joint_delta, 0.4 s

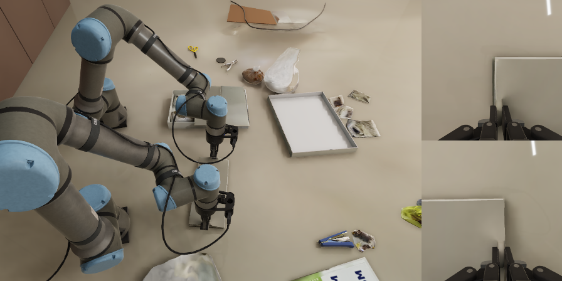R joints -80 -89 -141 -42 91 28, 358 -373 41, 0 0 -100, -32 -95 0, 9. L joints -117 -116 -104 -52 91 -9, 458 -77 41, -1 0 -100, -31 -95 0, 9. Camera 280 -787 977, 15 64 -75, 98 -22 0

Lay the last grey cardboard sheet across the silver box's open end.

R541592541369500541491 L521568504430501521491
